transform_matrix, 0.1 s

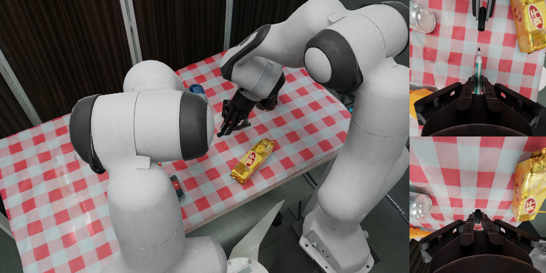R 430 -136 78, -5 50 -87, -99 -10 0, 13. L 415 14 75, 2 -17 -99, -99 -14 1, 14. Camera -221 270 1114, 52 -26 -82, -44 -90 0
right matrix: 0.085 -0.995 -0.053 0.430 -0.863 -0.100 0.496 -0.136 -0.499 0.003 -0.867 0.078; gripper: 0.013
left matrix: 0.135 -0.991 0.016 0.415 -0.976 -0.136 -0.168 0.014 0.169 0.007 -0.986 0.075; gripper: 0.014

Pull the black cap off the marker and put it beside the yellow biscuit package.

right matrix: 0.076 -0.996 -0.040 0.430 -0.863 -0.086 0.497 -0.173 -0.499 -0.004 -0.867 0.078; gripper: 0.000
left matrix: 0.125 -0.992 0.016 0.415 -0.978 -0.126 -0.168 0.015 0.169 0.005 -0.986 0.072; gripper: 0.000
